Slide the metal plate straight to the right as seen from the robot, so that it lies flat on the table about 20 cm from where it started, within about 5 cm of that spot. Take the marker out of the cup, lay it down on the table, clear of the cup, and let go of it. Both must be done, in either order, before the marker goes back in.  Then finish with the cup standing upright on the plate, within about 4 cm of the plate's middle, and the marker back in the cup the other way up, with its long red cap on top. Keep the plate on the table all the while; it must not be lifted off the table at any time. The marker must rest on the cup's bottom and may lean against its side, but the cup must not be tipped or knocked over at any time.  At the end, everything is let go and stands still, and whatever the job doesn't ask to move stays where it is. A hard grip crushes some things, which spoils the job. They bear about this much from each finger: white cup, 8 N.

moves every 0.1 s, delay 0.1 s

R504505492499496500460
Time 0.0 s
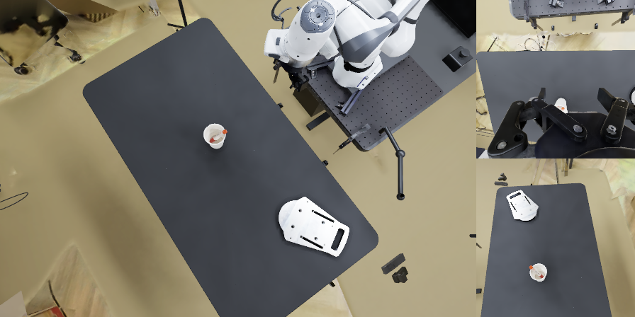C576 R535724379494598517555517418088e636649438

R508510483499492501460
R515518468497484502460
R521525456495478502460
R528533443494472502460
R533538435493468502460
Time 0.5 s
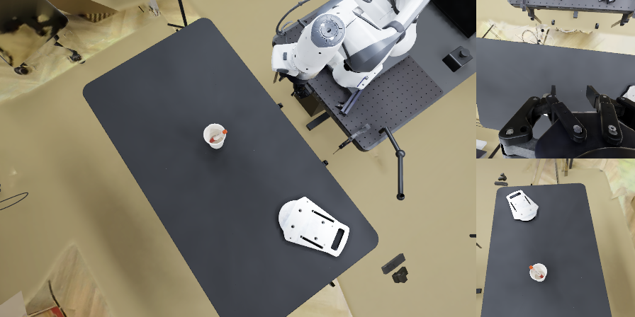C576 R539729369491599514567517427051e635649439

R535542430492465501460
R536543428492463500464
R535544427492463499474
R534544426491463499484
R533545425492462498493
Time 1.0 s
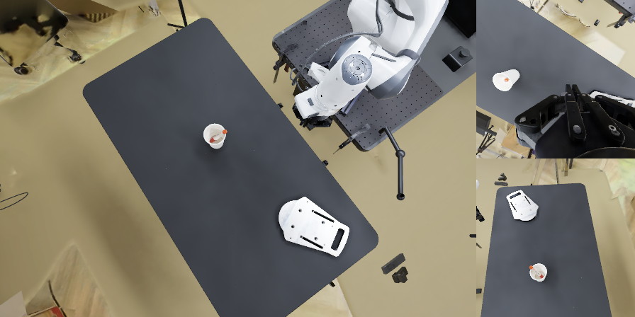C576 R555746340486599497593512466001e630648435

R533545424492462497500
R533545423492462496500
R532545421493462496500
R532544419493462495500
R531543416493462495500
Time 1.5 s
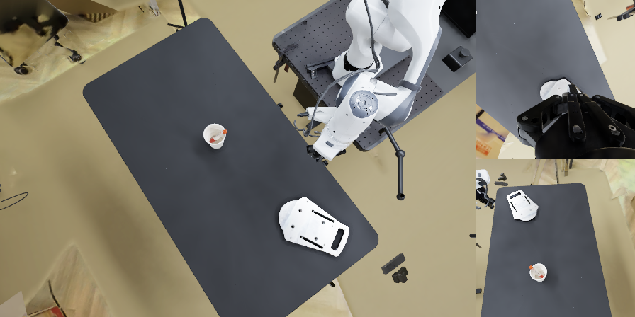C576 R568761316493598484599509509001e621648424

R531543414494462494500
R531544413494462493500
R531545411494462493500
R531545410494462492500
R531547409495462492500
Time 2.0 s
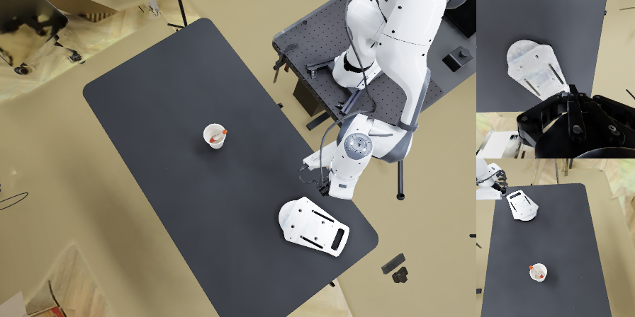C576 R584778287511597479581504558001e607657398

R531547409495463491500
R528550411497466491500
R524552413498469491500
R513553423498478494500
R505552432498486496500
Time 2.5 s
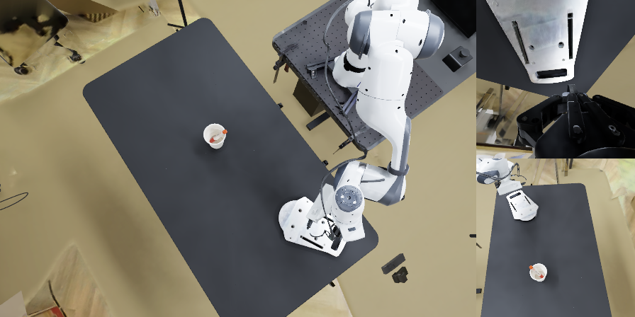C576 R595793263526595483554500584001e597674377

R498543448499493498500
R496533460499496499500
R494517472
R494506481
R494500488
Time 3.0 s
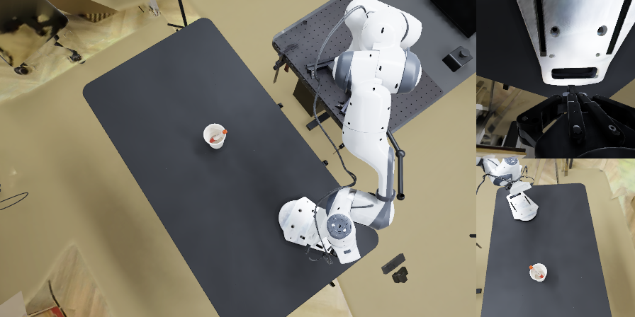C576 R597808248531594484548499588001e593693364

R495497492
R495498494
R496499496
R497501498
R499502499
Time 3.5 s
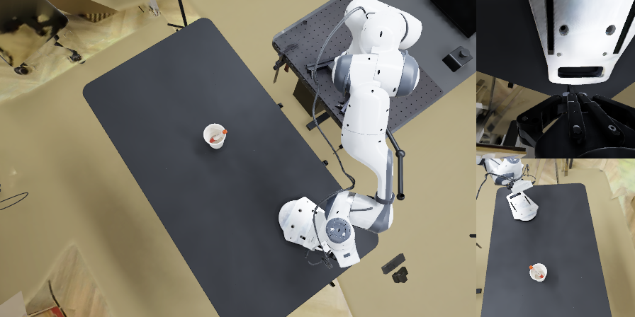C576 R596807246530594484547500588001e593695363

hold
hold
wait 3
R498508501
R497518502500499500500
R497526502
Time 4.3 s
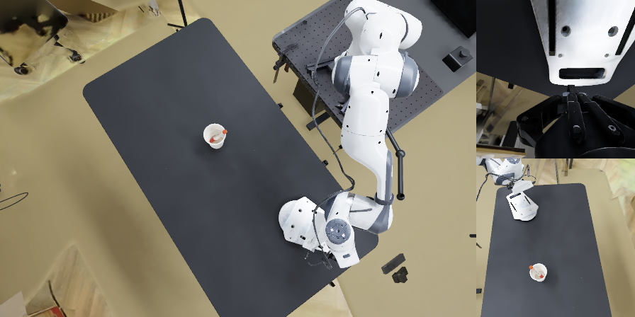C576 R596809246530594485546500589001e593696362

R497530500
R498528497
R498525495
R496517494498502500500
R493511494498503500500
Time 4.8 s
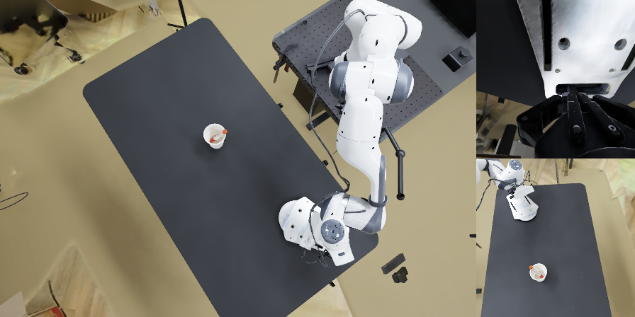C576 R595818248531594487545498589001e592701361

R488506494498506500500
R482506496498509500500
R474507497498513500500
R468507499498516500500
R463508502499519500500
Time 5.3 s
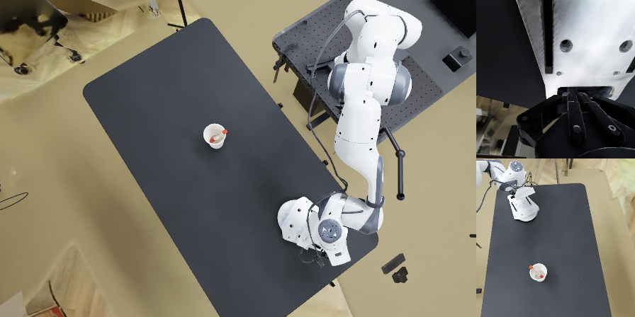C576 R592819247529594484550499587001e591702360

R461507506499521499500
R460509510500521499500
R460508514500522499500
R459509519500522499500
R455507522500525499500e489486512
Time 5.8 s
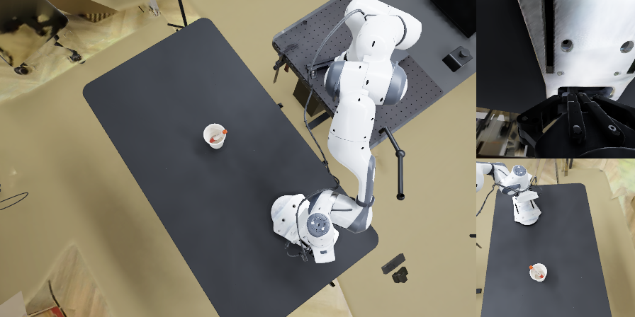C576 R581819245526594478563500578001e589702361

R446508529500528499500
R443510536501529499500e485481516
R435512546501531499500
R437514545501532499500e482478519
R439515546501530499500e481479519
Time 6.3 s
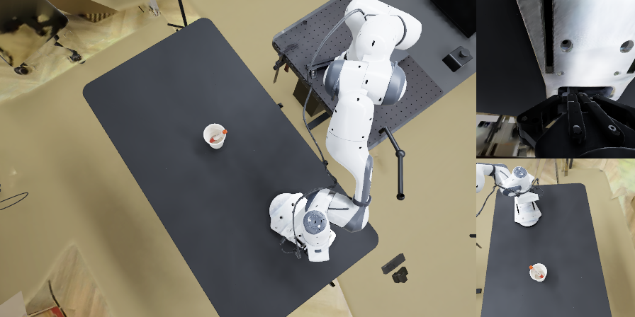C576 R577819245524594476569501573001e588702362

R440516545501531498500e481479519
R441517546500529498500e481480519
R445517555503525498500
R500500500500500500500
R500500500500500500500
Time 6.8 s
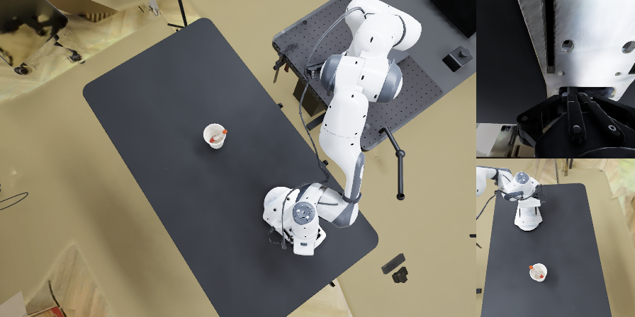C576 R565819248520594471580502560001e585701364

R507499497
R505500497
R504500497
R504500497
R504499498
R503498499500500498500
R499497503501502497500
R495496507501503497500
R488497514500506497500
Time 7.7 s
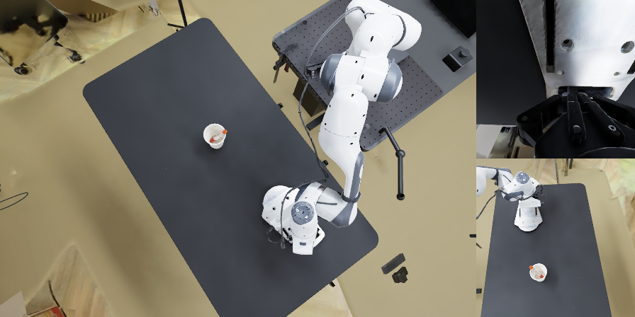C576 R565819248520594472579501561001e585700364

R483497521500508497500
R478498531500510497500
R474498540500512498500
R475498549501513499500
R478498555501513499500
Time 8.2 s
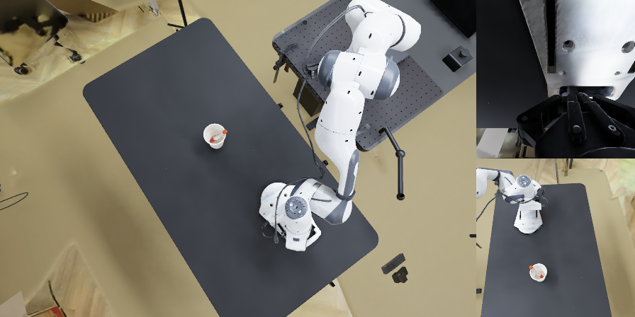C576 R559819252519593470583501555001e583699366

R484498559501512499500
R489497561501511499500
R495497562501509499500
R499497560502507499500
R502497553502505499500
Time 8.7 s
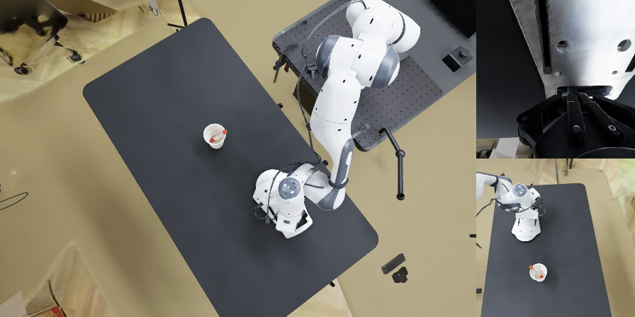C576 R553819264516593468589501546001e580691372

R504497548501503499500
R505497543
R504497539
R503497536
R502497532
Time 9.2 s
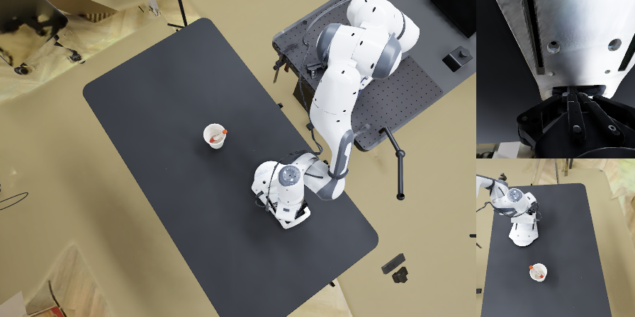C576 R553819274516593468590500545001e579686376

R502498530
R502498529
R502498530
R501498531
R501498530
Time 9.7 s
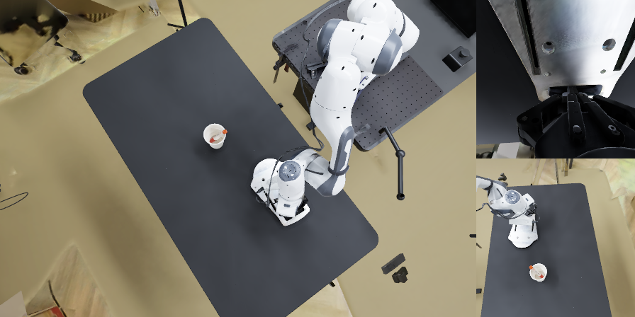C576 R554819277516593468589500545001e579684378

R500498527
R500498524
R500498522
R500499521
R500499521
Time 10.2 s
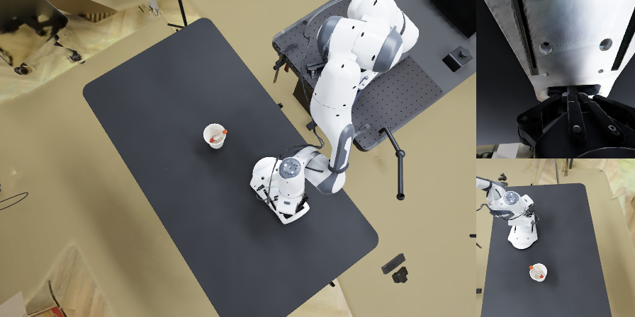C576 R554818279516593468590500545001e579682379

R500499520
R502500517
R503502512
R504503506
R504503501
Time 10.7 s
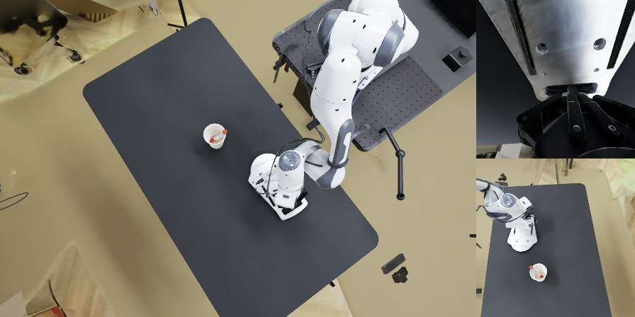C576 R553817284515593468590500543001e579680382

R503503498
R501502497
R500502496
R500502496
R500502496
R500502496
R500502496
R500502496
R500502496
R499501496
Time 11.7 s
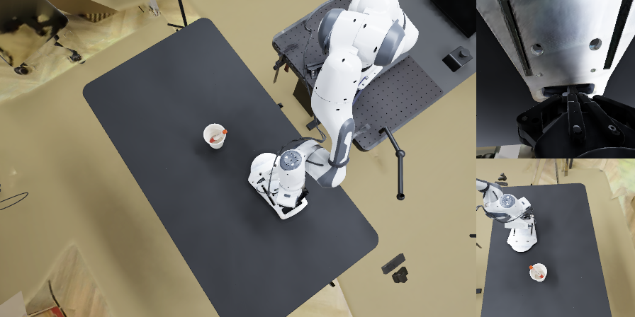C576 R554818285516593468590499543001e579679382

R499500496
R498500496
R498499497
R499499497
R500499498
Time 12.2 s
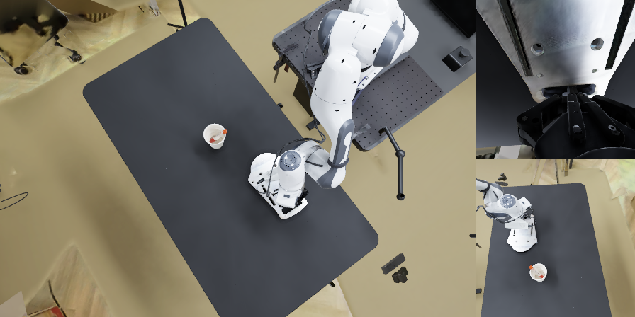C576 R554818285516593468590499543001e579680382

R500499498
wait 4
R502489498
R502480498
R497464504502505501540
R492450512505511501540
R480436530510522502540
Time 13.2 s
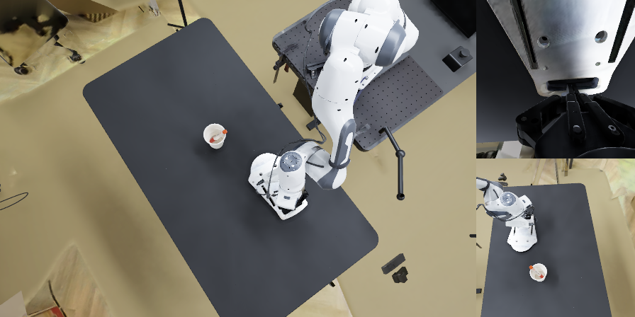C576 R553814282514593467591501541008e581678382

R471427545514530503532
R464424559517536503522
R462424567519539502513
R458432572520542500500
R455441574520543498500
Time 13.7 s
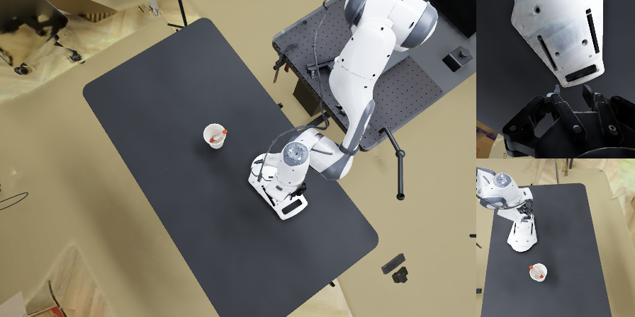C576 R539789292502598479600499505044e593665389

R450455573520544496500
R446464571520545495500
R442475569519545493500
R439483567519545491500
R436489565518545489500
